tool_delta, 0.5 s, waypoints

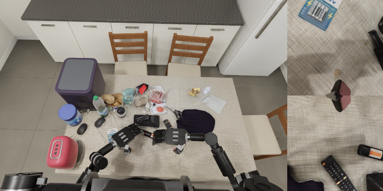R 206 1266 239, -49 52 -70, -46 53 72, 112, tips -36 86 165, 53 205 223, 48 232 198, 49 251 167. L -98 1291 260, 80 50 -35, -5 -51 -86, 115, tips -32 -93 163, 49 -213 208, 46 -239 182, 45 -258 151. Camera 1371, 0 88 47, 100 0 0

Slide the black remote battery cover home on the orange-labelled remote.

R492489500505505506499t500500499i500500500m501500500 L500500500500500500499t500500500i501500500m501500500
